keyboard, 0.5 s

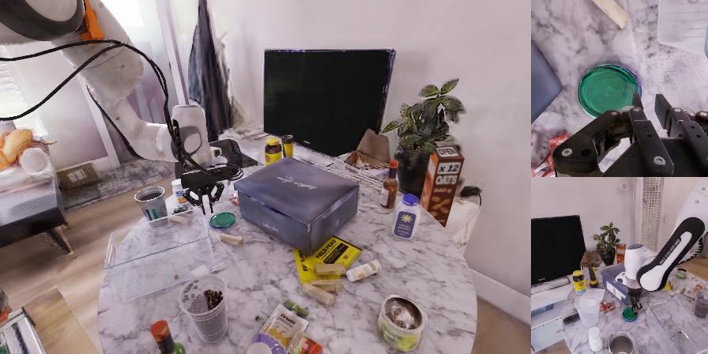R -231 500 723, -1 100 -1, -95 -1 -32, 21. Camera 575, -3 47 88, 100 7 0

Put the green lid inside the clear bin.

> f11 w1
